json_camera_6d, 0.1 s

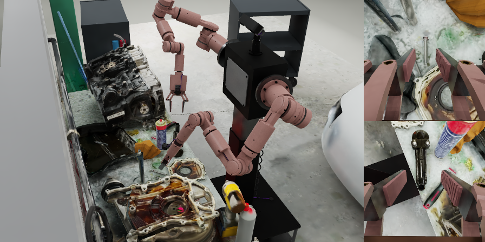R -28 -56 2034, -6 98 17, -100 -6 -1, 56. L -89 207 1815, -43 64 63, 36 -52 77, 34. Camera 1263, 0 -83 -56
{"right": {"position": [-0.028, -0.056, 2.034], "rotation": [-0.001, 0.167, -0.986, -0.998, -0.061, -0.009], "gripper": 0.056}, "left": {"position": [-0.089, 0.207, 1.815], "rotation": [-0.829, -0.559, 0.006, 0.358, -0.522, 0.774], "gripper": 0.034}}

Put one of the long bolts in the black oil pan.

{"right": {"position": [-0.028, -0.056, 2.034], "rotation": [-0.001, 0.167, -0.986, -0.998, -0.061, -0.009], "gripper": 0.057}, "left": {"position": [-0.089, 0.211, 1.819], "rotation": [-0.833, -0.553, 0.000, 0.351, -0.529, 0.772], "gripper": 0.034}}
